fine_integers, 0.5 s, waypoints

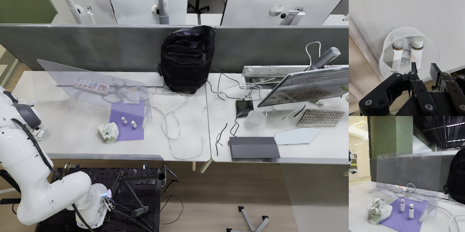R 412 484 99, -30 -13 -94, -28 -94 21, 30. Camera 5 -464 1106, 44 1 -90, 1 -100 -1
41159,48379,9853,29012,-4603,-4208,3009

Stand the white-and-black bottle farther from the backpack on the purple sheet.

40394,47950,4246,29092,-4681,-4204,2969
